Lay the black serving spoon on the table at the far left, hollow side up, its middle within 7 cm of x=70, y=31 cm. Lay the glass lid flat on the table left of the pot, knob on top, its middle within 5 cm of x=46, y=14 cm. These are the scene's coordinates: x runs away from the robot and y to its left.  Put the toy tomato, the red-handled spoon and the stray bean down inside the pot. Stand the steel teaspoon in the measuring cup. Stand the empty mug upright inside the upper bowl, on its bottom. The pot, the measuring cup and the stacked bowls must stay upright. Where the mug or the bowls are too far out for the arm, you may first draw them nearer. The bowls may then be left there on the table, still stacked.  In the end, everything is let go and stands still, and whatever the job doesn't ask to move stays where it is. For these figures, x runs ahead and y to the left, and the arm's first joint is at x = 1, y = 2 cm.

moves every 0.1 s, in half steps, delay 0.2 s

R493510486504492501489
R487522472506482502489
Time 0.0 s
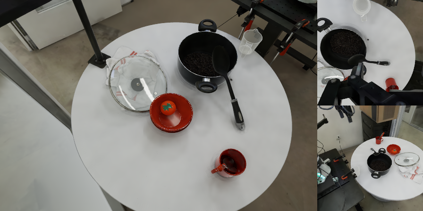C565 R605570394497599486579494439087e692496488

R479538455512470503478
R472552443515460504486
R467562438519454505476
R463566435521450506486
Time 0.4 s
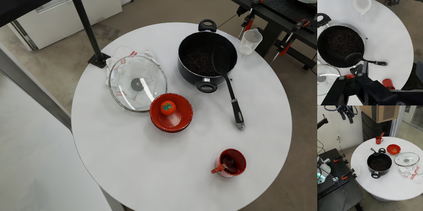C565 R604574390497599488585496447064e687492485

R463570437521448506477
R462574438523446508486
R463582443523444508481
R467588446523442508487
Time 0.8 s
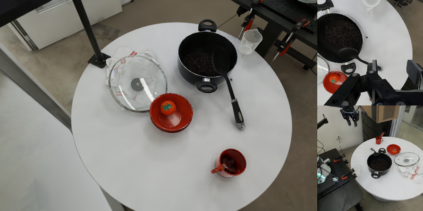C565 R601585382496600496595502469043e675483474

R470596451523442506485
R471602453523440506492
R474608458523438506492
R475614460523438508500
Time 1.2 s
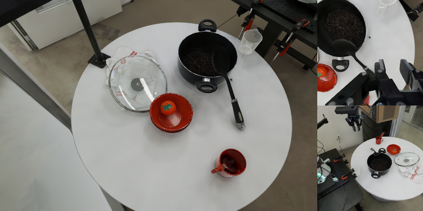C565 R598599376492600505600508496023e663478459

R480618468523438508500
R483622471523438506500
R484622473523438506500
R484622475521440506500
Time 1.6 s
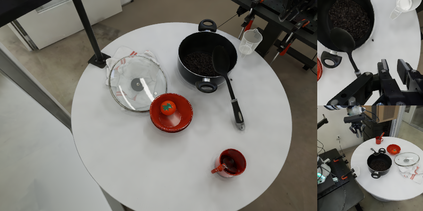C565 R596616373486598512596511527021e652478443

R484620475519442505500
R484620475519444505500
R484620475519446505500
R482620475519448507500
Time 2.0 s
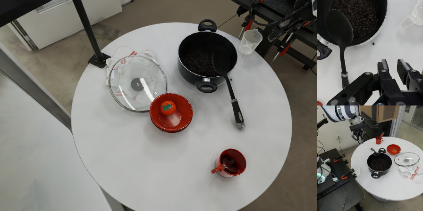C565 R595633371478596518583508556021e641482428

R482620475517448506500
R482622475517448506500
R479622478515452506500
R474624483513458505500
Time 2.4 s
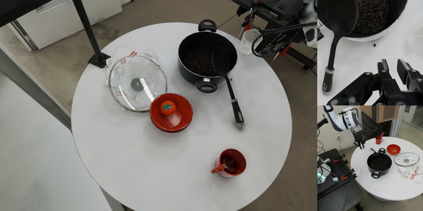C565 R594650370471594520564504577021e632491413

R463620490509472504500
R453616498505482505500
R454594500501490504500
R459576500499494504500
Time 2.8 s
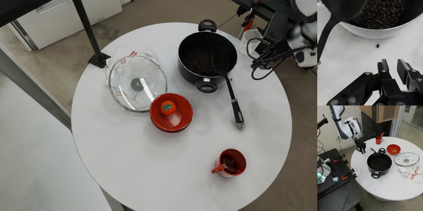C565 R591666370466592521549499587021e626502400

R473546493
R483522487
R489506485
R493498488
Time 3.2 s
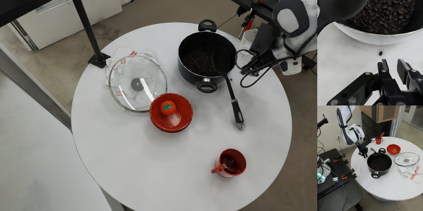C565 R587676372465591521548498588021e622510394

R494496490
R494496492
R495498495
R497498497
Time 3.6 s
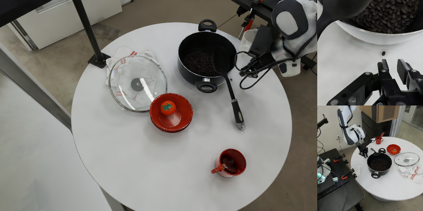C565 R586676370464591520547499588021e622511393

hold
hold
hold
R493516504
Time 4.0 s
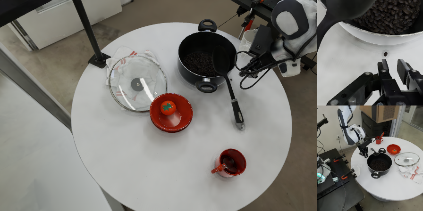C565 R586676370464591519547500588021e622512393

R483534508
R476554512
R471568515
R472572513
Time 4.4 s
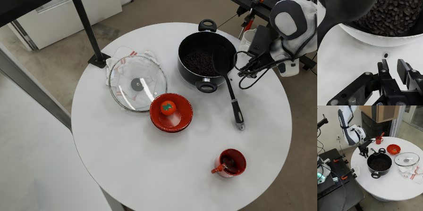C565 R584678371463591519547501588021e622514392

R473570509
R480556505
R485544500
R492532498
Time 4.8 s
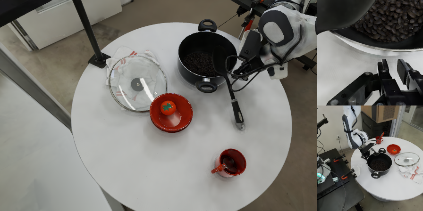C565 R580687373463591519547500588021e619521388

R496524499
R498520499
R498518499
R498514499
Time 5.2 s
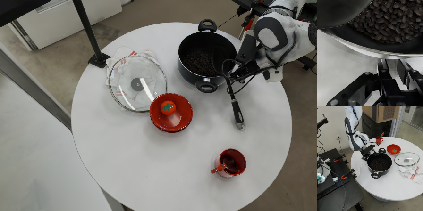C565 R580690373463591519547500588021e618525386

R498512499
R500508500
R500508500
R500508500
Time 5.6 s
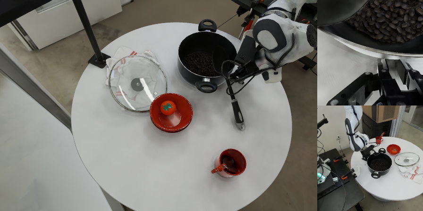C565 R579691373463591519547500588021e618526386

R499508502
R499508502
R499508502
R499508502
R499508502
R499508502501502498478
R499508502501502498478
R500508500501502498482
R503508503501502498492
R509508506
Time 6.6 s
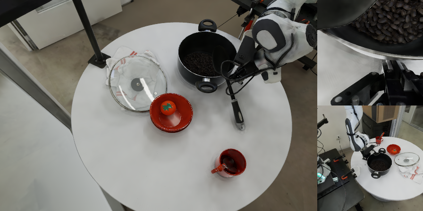C565 R579691372463591519547501588000e617526386

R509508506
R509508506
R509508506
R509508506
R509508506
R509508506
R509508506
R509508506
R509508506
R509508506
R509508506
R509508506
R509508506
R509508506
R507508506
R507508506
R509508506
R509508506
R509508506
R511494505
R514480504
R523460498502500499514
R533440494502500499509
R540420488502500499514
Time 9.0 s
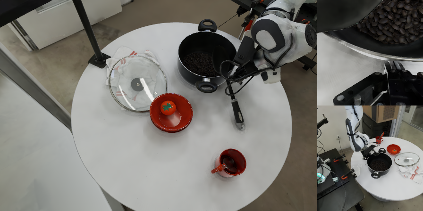C565 R579691372463591519547501588003e617525387

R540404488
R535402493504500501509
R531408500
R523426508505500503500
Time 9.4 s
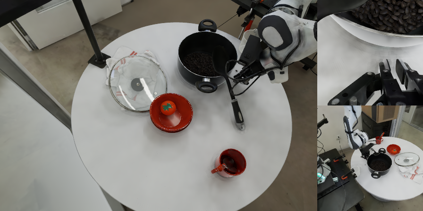C565 R584685369465592517547501588018e619520389

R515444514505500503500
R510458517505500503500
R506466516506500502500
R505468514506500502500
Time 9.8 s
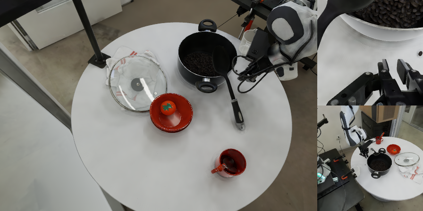C565 R586680368465592517547502588021e621515391

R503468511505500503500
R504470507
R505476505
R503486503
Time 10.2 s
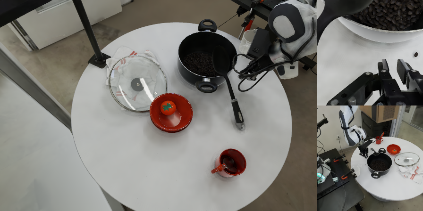C565 R586678369465592519548500588021e621513392

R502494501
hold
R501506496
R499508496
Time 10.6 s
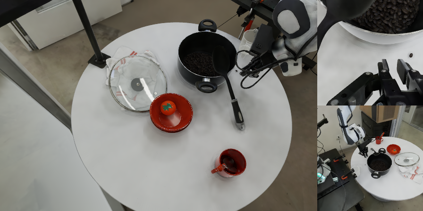C565 R587675370464591519548500588021e623510394

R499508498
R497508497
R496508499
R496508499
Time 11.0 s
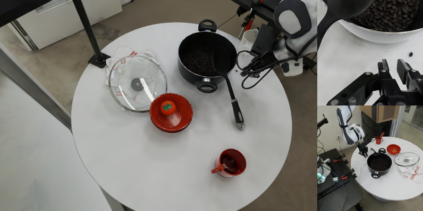C565 R587675370464591519547500588021e623511393

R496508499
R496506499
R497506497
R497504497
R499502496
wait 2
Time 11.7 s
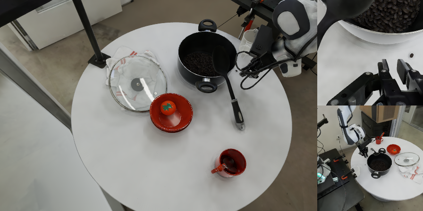C565 R586676370464591520547500588021e623511393

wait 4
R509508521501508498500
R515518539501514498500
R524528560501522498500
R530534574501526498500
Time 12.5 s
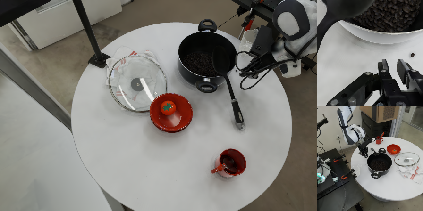C565 R587676371464591520550500587021e622512392

R528530567501522498500
R523524556498518499500
R514514533498510499500
R510504517
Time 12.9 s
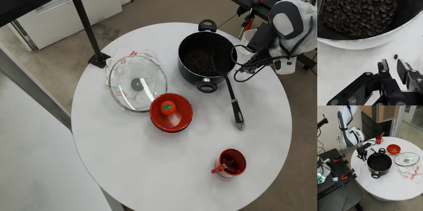C565 R590681380468591526561499579021e622514391

R507500506
R505498503
R505496503
R503496503
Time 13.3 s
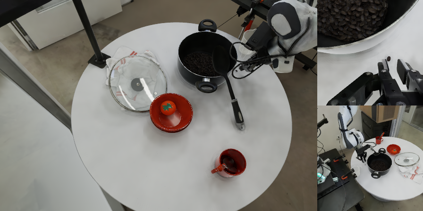C565 R591682382468591526563500578021e621515391

R503496503
R501496502
R501496502
R500496500
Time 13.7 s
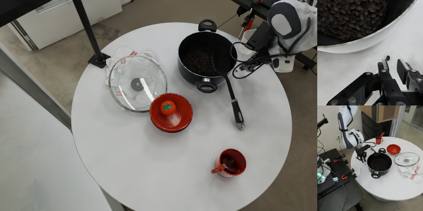C565 R591682382468591526562500578021e621515391

R500496500
R498496499
R498496499
R490510506
R482526512
R479540515
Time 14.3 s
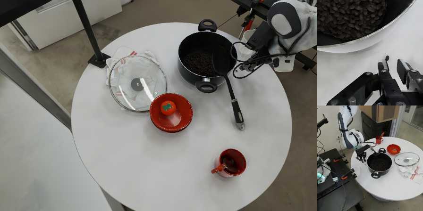C565 R591682383468591526562500578021e621515391

R477552517
R481554509
R487552503
R490546497
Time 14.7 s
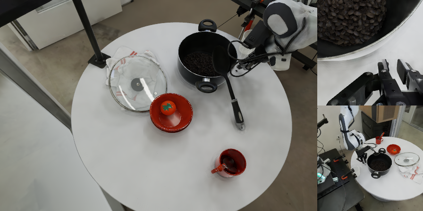C565 R589685386467591525562500578021e620517390

R493540496
R493536496
R495534497
R495530497
